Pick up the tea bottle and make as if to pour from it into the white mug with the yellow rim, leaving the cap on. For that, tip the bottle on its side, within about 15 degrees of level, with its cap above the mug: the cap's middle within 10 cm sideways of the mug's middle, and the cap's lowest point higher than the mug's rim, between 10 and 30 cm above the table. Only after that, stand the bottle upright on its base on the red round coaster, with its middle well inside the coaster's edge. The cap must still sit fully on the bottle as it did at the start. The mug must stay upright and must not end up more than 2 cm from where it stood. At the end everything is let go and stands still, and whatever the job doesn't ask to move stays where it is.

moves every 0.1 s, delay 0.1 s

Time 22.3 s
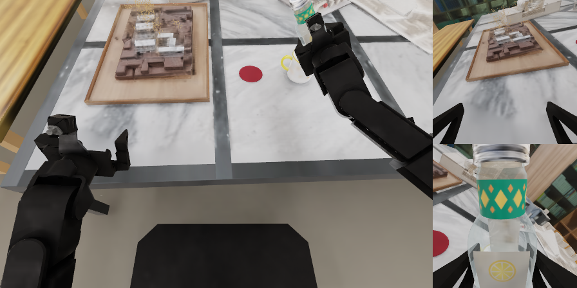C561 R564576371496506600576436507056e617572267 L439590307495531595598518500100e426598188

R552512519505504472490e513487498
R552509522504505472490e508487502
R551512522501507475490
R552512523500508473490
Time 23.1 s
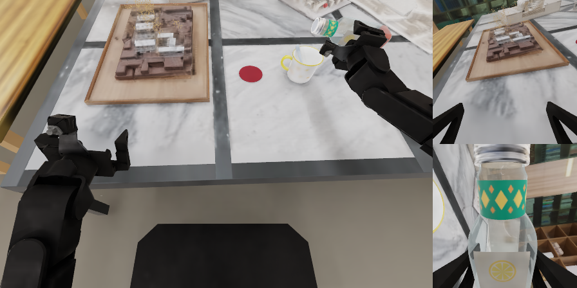C561 R599584387508500600507400499056e622561271 L439590307495531595598518500100e426598188

R523510511498505488490
R511507506499503493490
R502506503
R498503502
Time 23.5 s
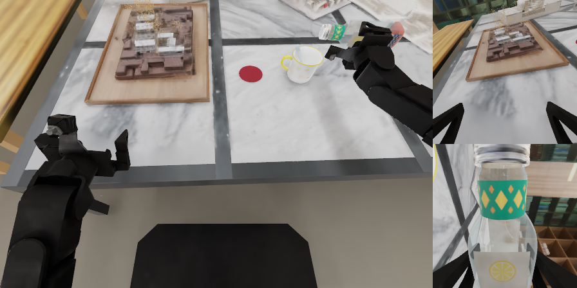C561 R606586390512501599497400501056e622558273 L439590307495531595598518500100e426598188

R498503502
R497503502
R498503502
R498502501
hold
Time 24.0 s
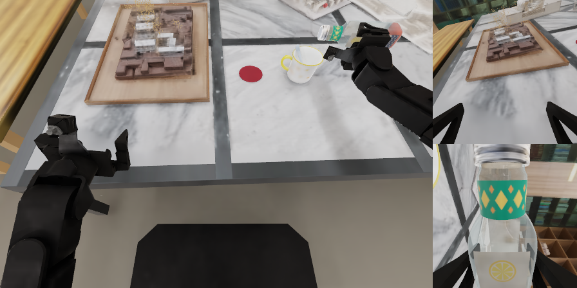C561 R605587390512501599497400501056e621559274 L439590307495531595598518500100e426598188

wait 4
R495496501501500505490
R490491501502500509490
R480484502503500517490
R472476502505499524490
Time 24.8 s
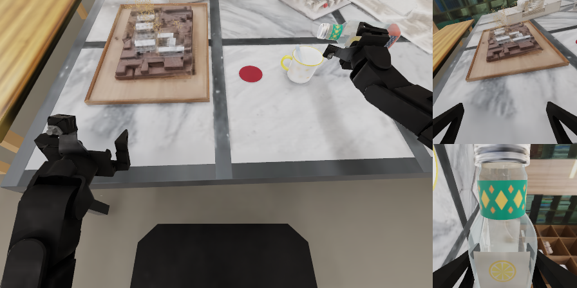C561 R604586391513501599504400501056e620560274 L439590307495531595598518500100e426598188

R464475502506499527490
R462476502505499527490
R460480501505499528490
R461478501506499528490
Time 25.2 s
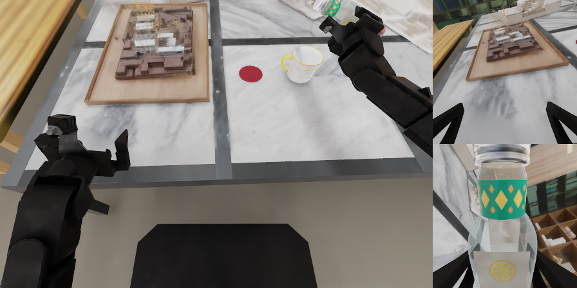C561 R592576393515499599539408493056e616564276 L439590307495531595598518500100e426598188

R458481501506499528490
R458483501505500528490
R454487502505499528490
R452489502505499528490
